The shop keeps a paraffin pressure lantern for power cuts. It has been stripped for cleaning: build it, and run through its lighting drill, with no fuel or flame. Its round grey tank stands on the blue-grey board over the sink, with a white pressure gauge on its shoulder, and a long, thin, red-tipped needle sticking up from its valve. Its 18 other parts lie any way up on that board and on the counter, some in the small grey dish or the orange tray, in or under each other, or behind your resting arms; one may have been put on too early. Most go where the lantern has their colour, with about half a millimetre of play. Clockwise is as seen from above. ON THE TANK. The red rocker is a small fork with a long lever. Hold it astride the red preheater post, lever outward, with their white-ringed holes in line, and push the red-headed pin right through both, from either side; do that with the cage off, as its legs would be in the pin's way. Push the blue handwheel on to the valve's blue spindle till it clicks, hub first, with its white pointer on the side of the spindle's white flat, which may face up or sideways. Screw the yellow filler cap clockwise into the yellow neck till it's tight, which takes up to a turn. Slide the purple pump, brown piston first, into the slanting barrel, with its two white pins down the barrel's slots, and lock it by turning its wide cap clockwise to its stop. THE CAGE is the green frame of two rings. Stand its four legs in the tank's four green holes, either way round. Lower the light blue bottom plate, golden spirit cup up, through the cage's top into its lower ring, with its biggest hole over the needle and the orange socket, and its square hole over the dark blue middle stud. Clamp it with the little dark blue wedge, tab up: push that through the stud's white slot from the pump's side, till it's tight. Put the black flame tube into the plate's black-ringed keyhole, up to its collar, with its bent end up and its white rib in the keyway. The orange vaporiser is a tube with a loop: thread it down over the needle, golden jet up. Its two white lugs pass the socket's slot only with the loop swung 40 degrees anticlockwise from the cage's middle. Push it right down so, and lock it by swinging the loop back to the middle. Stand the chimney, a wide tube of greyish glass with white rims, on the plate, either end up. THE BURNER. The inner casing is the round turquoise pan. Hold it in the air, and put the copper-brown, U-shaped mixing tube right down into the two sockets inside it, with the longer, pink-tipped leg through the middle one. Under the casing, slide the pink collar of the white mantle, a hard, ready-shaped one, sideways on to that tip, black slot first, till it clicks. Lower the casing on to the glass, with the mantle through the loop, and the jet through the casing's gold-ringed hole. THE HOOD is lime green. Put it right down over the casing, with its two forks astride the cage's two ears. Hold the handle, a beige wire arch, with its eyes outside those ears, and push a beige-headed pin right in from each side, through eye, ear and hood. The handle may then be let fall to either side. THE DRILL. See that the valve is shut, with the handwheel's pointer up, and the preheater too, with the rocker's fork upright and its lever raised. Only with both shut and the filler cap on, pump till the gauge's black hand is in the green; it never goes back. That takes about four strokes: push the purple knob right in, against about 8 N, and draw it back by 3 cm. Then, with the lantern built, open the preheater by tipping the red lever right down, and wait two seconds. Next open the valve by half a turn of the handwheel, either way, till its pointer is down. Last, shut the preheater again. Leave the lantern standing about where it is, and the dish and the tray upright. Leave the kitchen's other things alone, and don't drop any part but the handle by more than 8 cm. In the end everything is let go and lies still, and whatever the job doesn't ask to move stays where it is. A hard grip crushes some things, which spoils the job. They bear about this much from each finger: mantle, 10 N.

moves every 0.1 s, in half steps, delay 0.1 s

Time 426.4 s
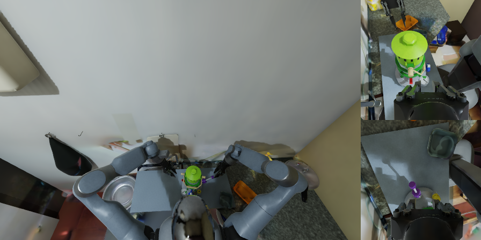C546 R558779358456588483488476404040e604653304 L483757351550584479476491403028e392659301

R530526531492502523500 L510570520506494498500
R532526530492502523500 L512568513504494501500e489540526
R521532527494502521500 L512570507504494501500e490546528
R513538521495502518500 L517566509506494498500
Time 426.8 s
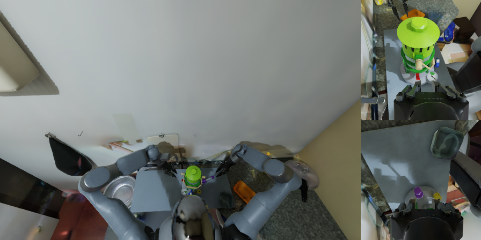C546 R563783362444580478492469405040e610664310 L485768355551585485480495402028e392664306

R507534515494502516500 L514564506
R505522511497502509500 L509542502500498500500
R503508510 L506534505e496526514
R500498506 L507532504502498499500e495526512
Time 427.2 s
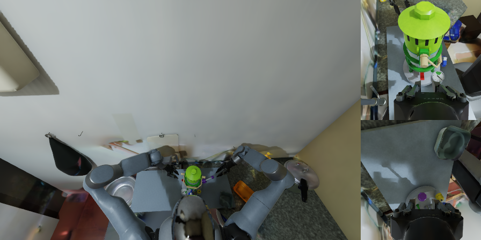C546 R564789364436573476494465407040e611673315 L488779357552585489482498402028e393670311

R499498504 L509532503
L507526502502498499500
L506522500
L503518497
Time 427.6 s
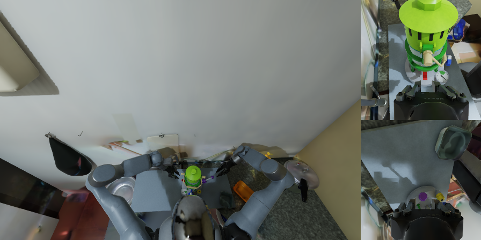C546 R564789364436573476494465407040e611674315 L489784358553585491484500401028e393673313

L503516497
Re491494505 L504514499
Re491494505 L502514501
L502512501502498499500
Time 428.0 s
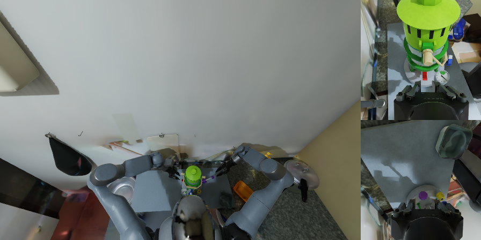C546 R564789364436573476494465407040e611673315 L490786358552585491484499401028e393674314

L501512502e494514502
L499510496
L499506496
hold
